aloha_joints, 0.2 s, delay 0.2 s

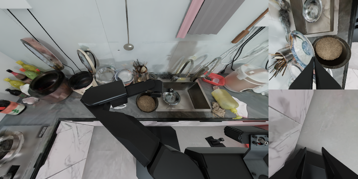R joints 14 20 -30 -33 -48 -5 15, 133 -551 -321, 12 -34 -93, -94 -34 0, 43. L joints 93 -51 -97 119 64 -25 -66, 493 158 236, 32 -17 -93, -93 11 -35, 2. Torso joints 60. Base. Camera 216 315 756, 50 1 -87, 0 -100 -1
[1.618, -0.893, -1.693, 2.070, 1.117, -0.439, -1.153, 0.02, 0.250, 0.343, -0.520, -0.569, -0.845, -0.081, 0.269, 0.43, 0.060, 0.000, 0.000, 0.000]

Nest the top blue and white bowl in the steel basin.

[1.571, -0.759, -1.701, 2.063, 1.087, -0.368, -1.163, 0.01, 0.250, 0.343, -0.520, -0.569, -0.845, -0.081, 0.269, 0.44, 0.060, 0.000, 0.000, 0.000]
